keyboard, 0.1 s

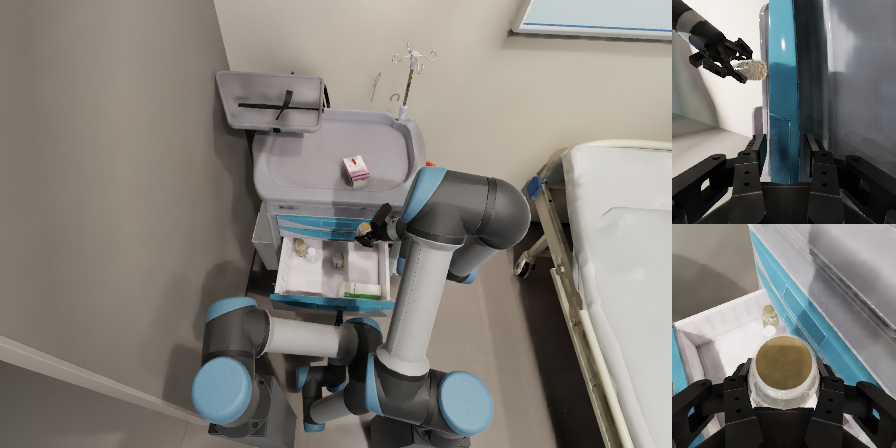R 126 1057 690, -58 72 37, 54 0 84, 48. L 50 1315 491, 4 -57 82, 2 82 57, 34. Camera 1008, 2 82 57, 100 -3 0

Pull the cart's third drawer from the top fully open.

R> x40 L> s1 x1
